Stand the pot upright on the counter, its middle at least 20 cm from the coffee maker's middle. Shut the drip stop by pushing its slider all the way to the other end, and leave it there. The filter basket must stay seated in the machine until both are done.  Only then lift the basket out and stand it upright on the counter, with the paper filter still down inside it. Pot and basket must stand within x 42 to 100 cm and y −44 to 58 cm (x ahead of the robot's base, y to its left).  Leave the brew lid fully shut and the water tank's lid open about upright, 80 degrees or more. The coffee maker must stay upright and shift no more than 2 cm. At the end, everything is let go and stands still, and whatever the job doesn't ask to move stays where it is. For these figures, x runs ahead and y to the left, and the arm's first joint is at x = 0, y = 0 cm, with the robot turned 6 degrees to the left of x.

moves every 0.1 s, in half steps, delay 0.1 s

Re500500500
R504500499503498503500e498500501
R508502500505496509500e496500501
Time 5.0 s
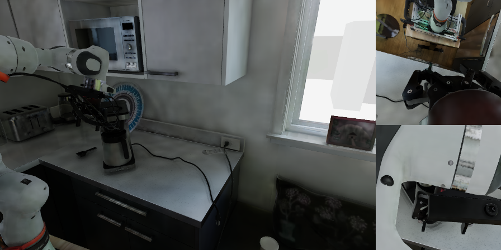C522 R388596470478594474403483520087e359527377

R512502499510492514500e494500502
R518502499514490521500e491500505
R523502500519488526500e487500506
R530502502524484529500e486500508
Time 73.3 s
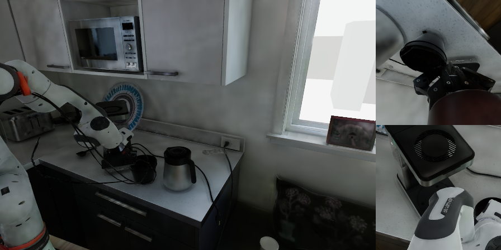C522 R422651496510584553401512498021e355527395

R463392502504506499520
R440386502508514498520
R418414504510520497517
R410440504510524497507
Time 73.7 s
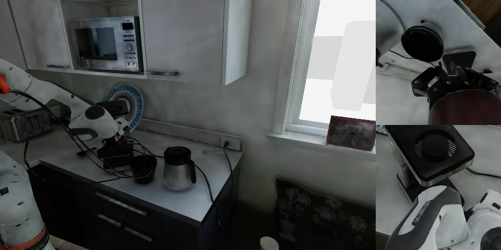C522 R415636500512581557401512504041e345528388

R410460506510526497500
R418466510514528496500
R421468515516528498500
R422466519516528498500
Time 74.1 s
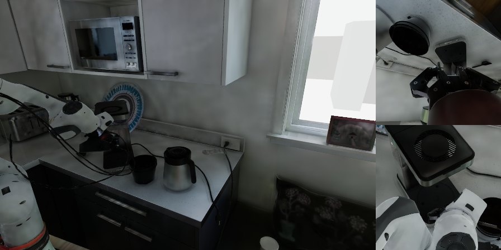C522 R399630502520577560402512518041e330533379

R423464523516528498500e419542468
R422460527516530498500
R427458528518528497500
R434454532517528495500
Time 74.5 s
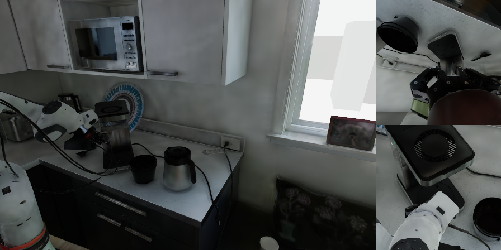C522 R387627506526574562405509529041e321539375

R440448539515528496500e386588484
R446448544515526494500
R447444556514524496500
R447442562512524497500
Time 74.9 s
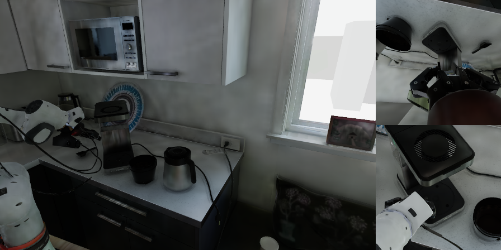C522 R376621512535568564410507543041e305551373

R450442566512522497500
R448432583512522497500
R444424598514524496500
R442416613514524496500
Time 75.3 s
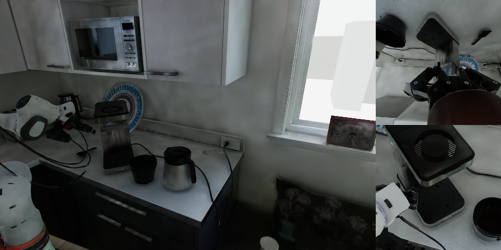C522 R369614520541565564414504551041e295562375

R440410622514526496500
R447416618511524495500e449586595
R453422610511522495500
R461430600511518495500
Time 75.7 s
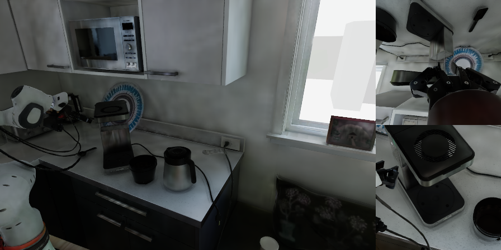C522 R361604534548561563420501560041e288573384

R474448571507514496500
R481460567505510496500
R486468564503506497500
R489472565
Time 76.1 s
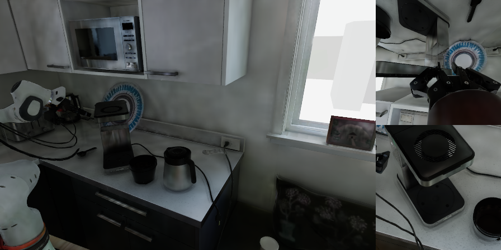C522 R359600544552559562424500565041e285579394

R492474554
R493474550
R494476545
R491476544
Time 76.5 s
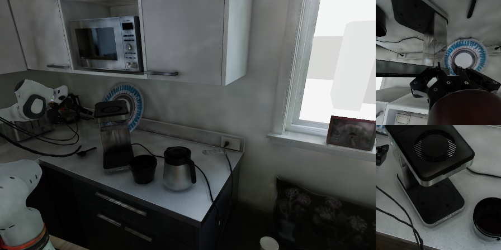C522 R359600548553558561424500565041e286580398

R491476542
R491476542
R490476540
R490476540
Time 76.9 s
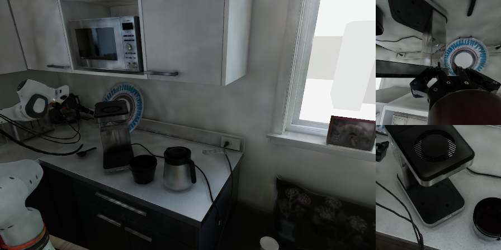C522 R359601552553558561424501565041e286580402

R491476536
R490474532
R490472525
R487472522
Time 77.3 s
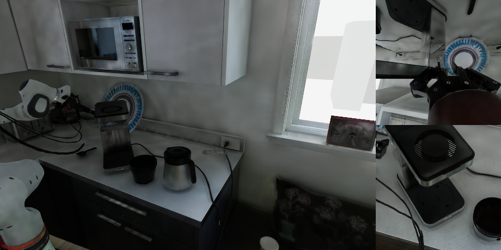C522 R360601554554558561424501566041e286580404

R487472520e505492511
R488472518
R489472520
R492474517
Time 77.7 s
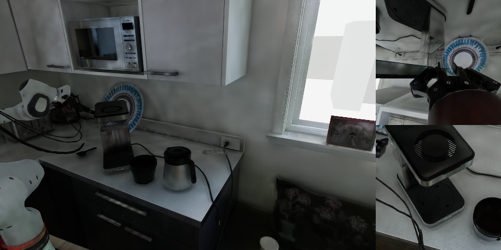C522 R359600555553558562424501565041e287580405

R496478509
R499486504
R499494498
hold
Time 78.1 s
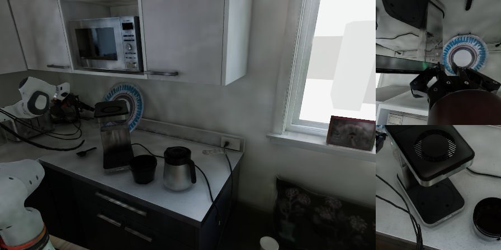C522 R358597557554557562424500565041e287580406

R499504496
R497504497
R497504497
R497504497
R497502497
R497502497
R498502499
R499502498
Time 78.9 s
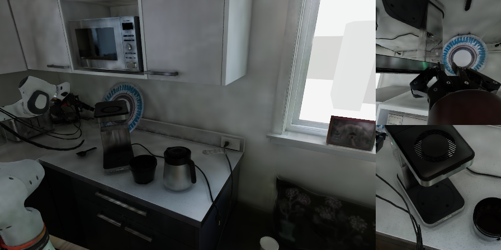C522 R358597556553558562424500565041e287579406

hold
R501502498
R501502498
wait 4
R510500506
R517498510
R520494511
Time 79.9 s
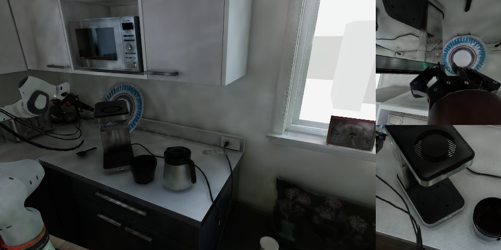C522 R359598556553558562424500566041e287579405

R518490514
R514484515
R510478514
R508472514
